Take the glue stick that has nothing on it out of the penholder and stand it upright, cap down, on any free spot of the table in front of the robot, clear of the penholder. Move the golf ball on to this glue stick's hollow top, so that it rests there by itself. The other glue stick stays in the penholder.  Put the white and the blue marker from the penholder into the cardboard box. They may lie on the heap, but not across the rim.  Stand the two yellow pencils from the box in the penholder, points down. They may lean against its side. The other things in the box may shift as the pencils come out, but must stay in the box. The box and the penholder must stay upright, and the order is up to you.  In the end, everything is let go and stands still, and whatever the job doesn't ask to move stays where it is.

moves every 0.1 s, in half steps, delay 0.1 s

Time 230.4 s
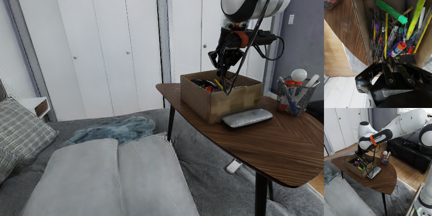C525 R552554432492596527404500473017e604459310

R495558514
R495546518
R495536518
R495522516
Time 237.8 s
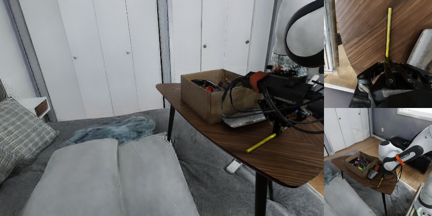C525 R576579367505600503446500584006e615453271

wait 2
R500500500500498500519
R500500500500498500519
R500498500500498500518
R500498500500500500508
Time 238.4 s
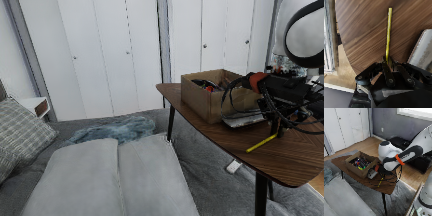C525 R576579367505600503446500584020e615453271

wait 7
R500482500
R500466500
R502426502500494500500
R504390500500486500500
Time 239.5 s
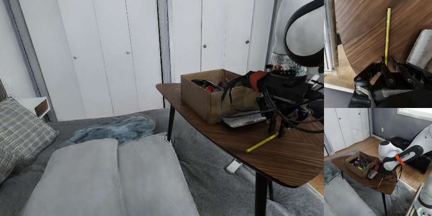C525 R575578368504600504445499584024e616453270

R510354507502448500500
R515334511504414498500
R523332518506390498500
R526338524506378496500
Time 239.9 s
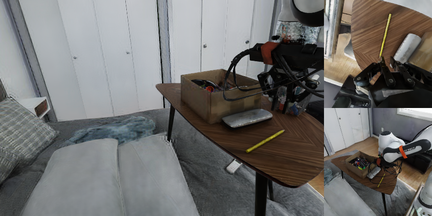C525 R575558371503600507425497566024e620455262

R539370545506374496500
R547400564506374494500
R561448593505376492500
R570484615505378492500
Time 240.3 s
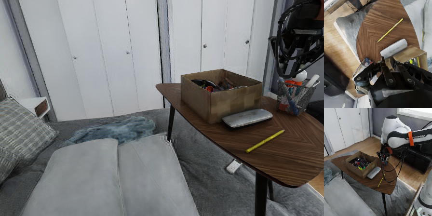C525 R580538378495599514400494508024e628457259

R572512632503382490500
R571526648505386490500
R557526629505408490500
R540522605503430490500
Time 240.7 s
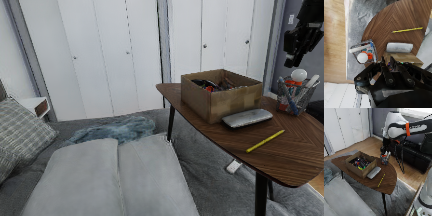C525 R592537394488598513413496451024e630455270

R517514569500458494500
R501506542500478496500
R496502524500490498500
R495500516
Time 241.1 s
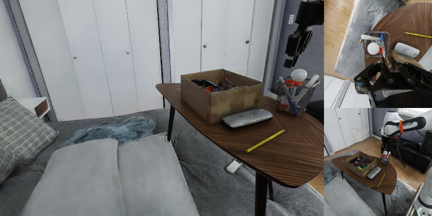C525 R596540403489599512426499433024e628453279

R497500512
R499500512
R501502510
R502502506
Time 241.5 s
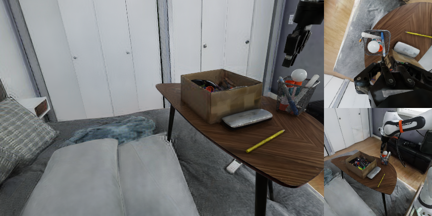C525 R595539404488599512427500431024e628453280

R502502504
hold
hold
hold
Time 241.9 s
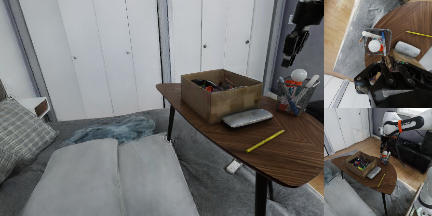C525 R595540405488599512427499431024e628453282

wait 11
R498512500
R496524504500498500500
R493542508
R489558511
R487560513
R485558515
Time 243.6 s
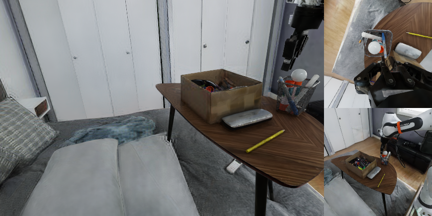C525 R595543405490599510428499431024e627453283

R485544513
R487534511
R487522509504498504500
R487514507504498504500
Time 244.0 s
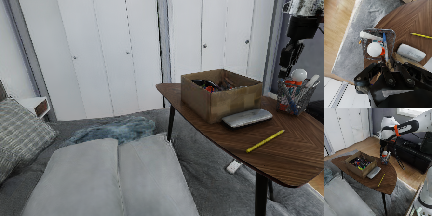C525 R595549406491599510428500430024e625453286

R487512507504500504500
R487510507504500506500
R489510507504500506500
R489510507504500506500
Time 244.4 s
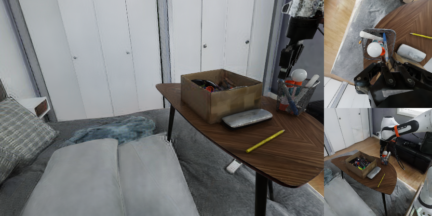C525 R595549406491599510429500430024e625453286

R490510505
R492508503
R496506502502500502476
R498502502502500500476
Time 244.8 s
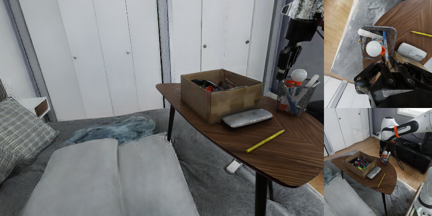C525 R593550407489599511429500430023e625453286

R500500500500500500479
R500498500500500500489
R500498500500500500493
R500498500500500500493
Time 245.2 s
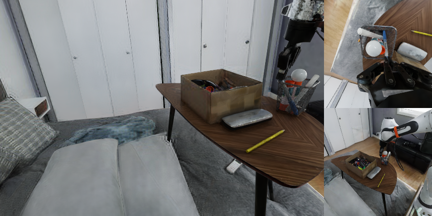C525 R593551407488599512429500430007e625453286

R500498500500500500493
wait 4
R500490498
R502482498
R502460498
R500440496
R492402499
R484374503
R475354506
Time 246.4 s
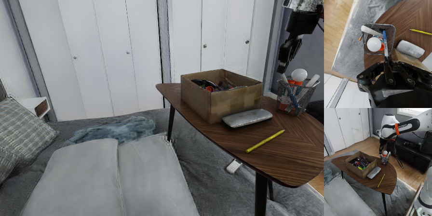C525 R593543408487598512429500430007e626453285

R471348508
R455370515492508493493
R440394520487514491493
R405450533475524484493
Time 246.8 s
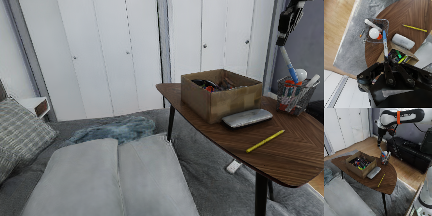C525 R588522409487598513429500429007e625453285

R374496547466534477493
R353534561460540471493
R340552572456542467493
R340556576456544467493
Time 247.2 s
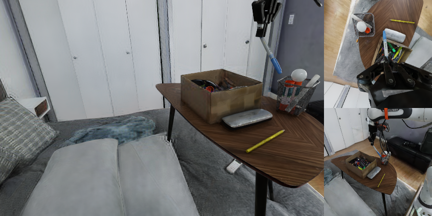C525 R571518412494600500420495440007e613455298

R358546576460542469493
R390524572474534474493
R402510577484530479493
R414488574493526485493
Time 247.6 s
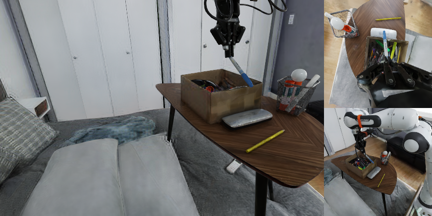C525 R551534416507596475410495456007e591469323

R433480561497522490493
R452502559506514494493e468598576
R466490552514508499493
R480528529510508501493
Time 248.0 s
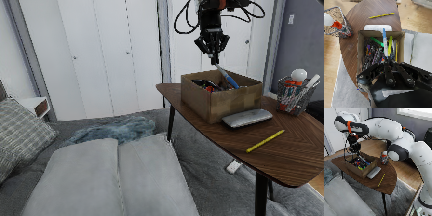C525 R542539421511594468407498463007e582485337

R493566514506508500493
R502600504502508498493
R507600492498508498493
R513582485496508496493
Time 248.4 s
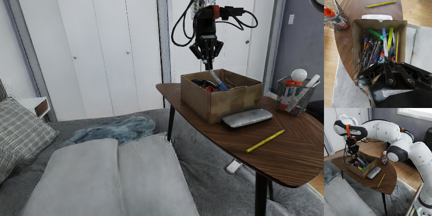C525 R539547425510596472407499463007e581487337

R515550483498506498493
R515526485500506498493
R513508487
R513500489
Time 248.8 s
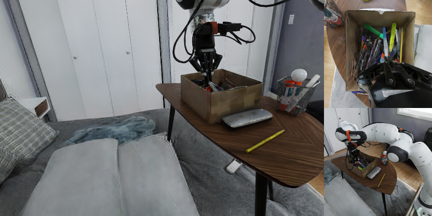C525 R539557425510595471407499464007e581486337

R513498489
R515498491
R513500491
R513500493
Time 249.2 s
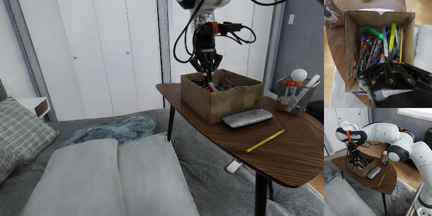C525 R539557424509595471407498464007e581485336

R513500493
R510498495
R506498496
hold
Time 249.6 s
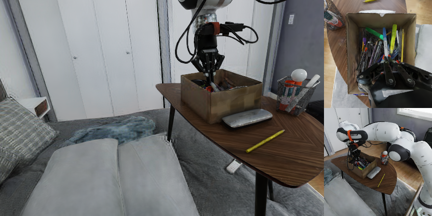C525 R540557424510595471406499466007e582484335

hold
hold
hold
hold
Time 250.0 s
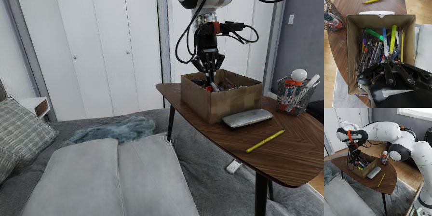C525 R540556423510595471406500466007e582483335

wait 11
R498500502500500500515
R498500502500500500515
R498500502500500500515
R498500502500500500506
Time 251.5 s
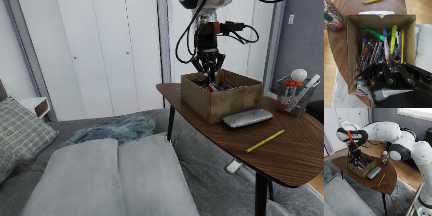C525 R540556423510595471406500466019e582483335

hold
hold
hold
hold
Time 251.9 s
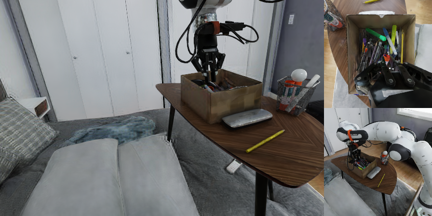C525 R540556423510595472406500466022e582483335

hold
hold
hold
R502482496500498500500
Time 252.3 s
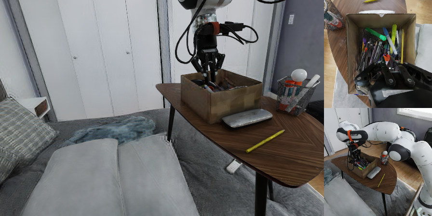C525 R540557424510595472406500466022e582483335

R502464494500494500500
R511428487504484502512
R522398478504476502512
R555402462504444502510
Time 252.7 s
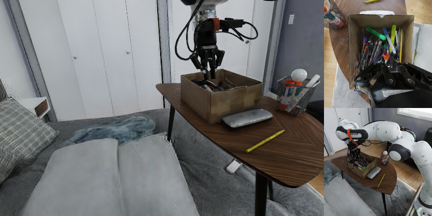C525 R540552424510596474407500463029e582482334

R582418448502418504500
R605446436500398504500
R616472424498390504500
R622486419498386504500
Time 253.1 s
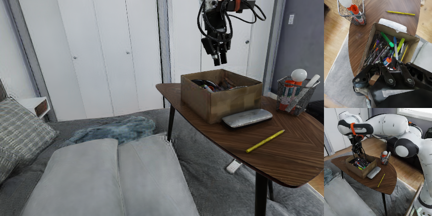C525 R551540423518597481428500431035e587474327

R623494411496384506500
R623496407498382506500
R623496405497380508500
R623496405497380508500
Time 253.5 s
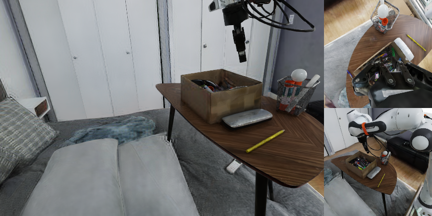C525 R568536418526596493476499403035e598462313

R623498405497380508500
R623500407499380510500
R621504411499380510500
R598526423499404510500
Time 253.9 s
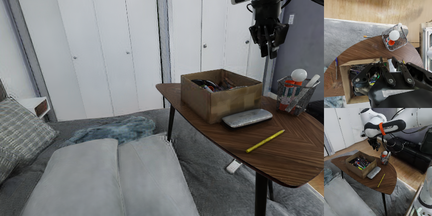C525 R586533410525597506533497406035e613454296

R573548435499428510500
R540560453499454508500
R518562467500472506500
R504550476500482504500
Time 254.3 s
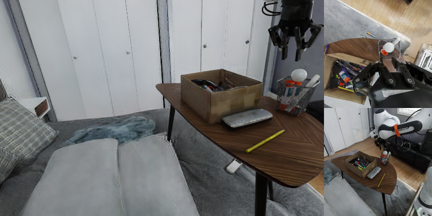C525 R597535404519597513562498421035e625453284

R499536480500488504500
R499524482500490504500
R501518484500492504500
R501516484500492504500
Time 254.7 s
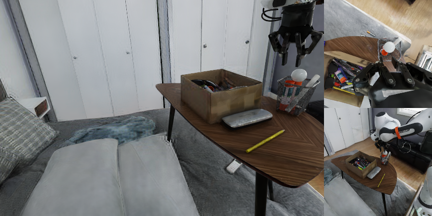C525 R597539404519597513564498423035e625453283

R501516484500492504500
R501514484500494504500
R501508486
R499502490
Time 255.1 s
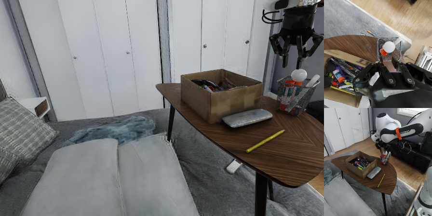C525 R598541402518597514566498425035e626453282

R496500496
R496498500
hold
hold
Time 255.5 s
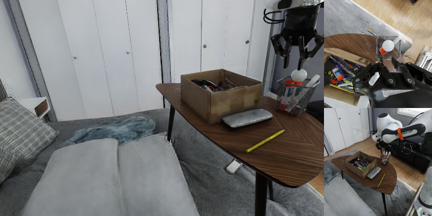C525 R598541401516598514567500426035e628453281

hold
hold
hold
hold
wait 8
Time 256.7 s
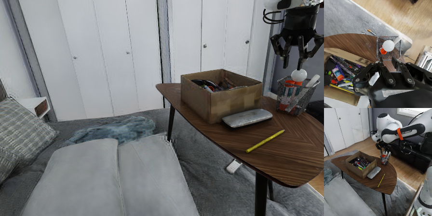C525 R598541401517598514567499426035e628453281

hold
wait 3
R502506498500496502500
R502512500498494504500
R504528502494484506500
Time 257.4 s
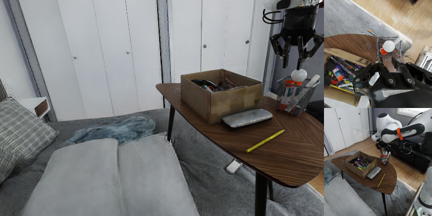C525 R598541402517598514567499425035e627453282

R504540504491476509500
R500548504491476511500
R496550502493482512500
R492544499495488510500
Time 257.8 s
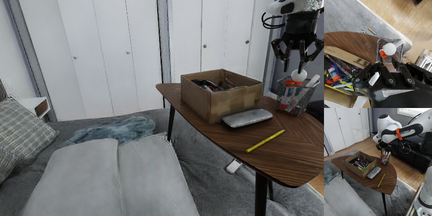C525 R600545403514598512572498431035e627453283

R488540497497490508500
R488530495498492506500
R488524493500494506500
R488516493500496506500
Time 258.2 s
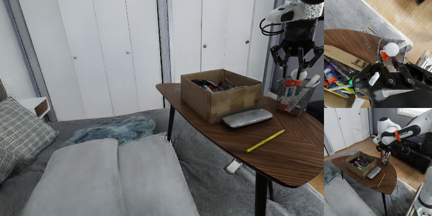C525 R600549404514598511574497433035e626453285

R490512493499496508500
R490510493499496508500
R490510493499496508500
R489510491500496506500
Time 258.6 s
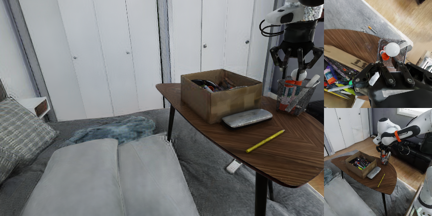C525 R600550404513598511574498433035e626453286

R489510491500496506500
R491508491500496506500
R494504494
R498500494
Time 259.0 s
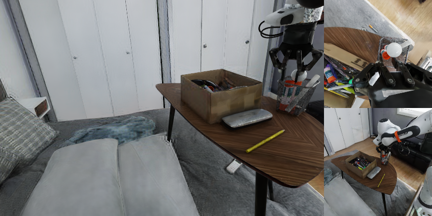C525 R599552404511599511575499434035e626453286

R500496496
R500494496
R498494496
R500496496
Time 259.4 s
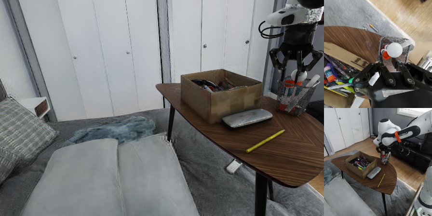C525 R599552404510599511575500434035e626453285

hold
hold
hold
hold
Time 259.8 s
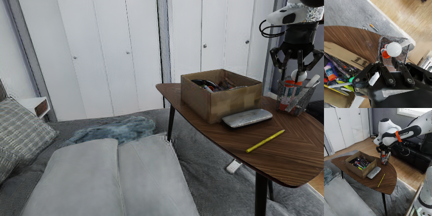C525 R599551403510599512575500434035e627453285

hold
R500502502
R500504502
R500510502
R502516502
R502520504500502498500
R503522508500506498500
R503520510500516498500
R505518512500526498500
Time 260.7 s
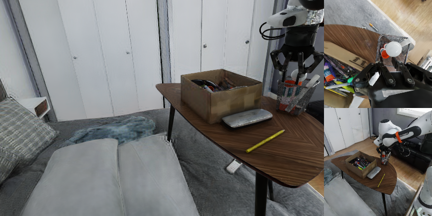C525 R599553402510599511575500434035e627453285

R503516512500526498500
R503512514500522498500
R503508514500516498500
R503506514500510498500
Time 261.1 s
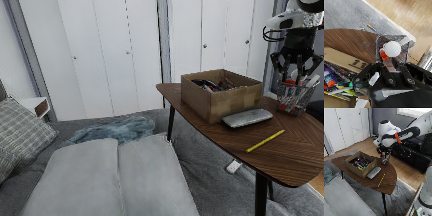C525 R600555402511599510569500427035e626453286

R503504514500508498500
R503502516500506498500
R503502516500506498500
R503502514
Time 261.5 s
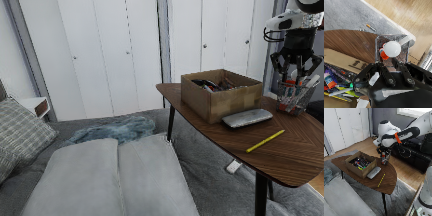C525 R599555402511599509567500426035e626453286

R503502512
R501500508
R500500504
hold
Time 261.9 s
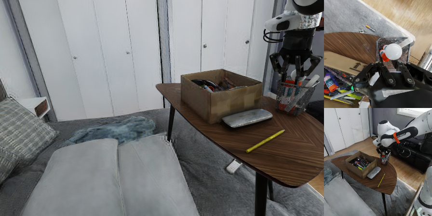C525 R600555404512599509566499425035e624453288

R496498500
R496498498
R498498498
hold
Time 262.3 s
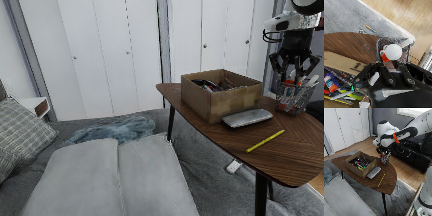C525 R600555404512599509566499425035e624453288

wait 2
R498498500
R496498502
R496498502502500500466
R498498502502500500466
R498500500500500500468
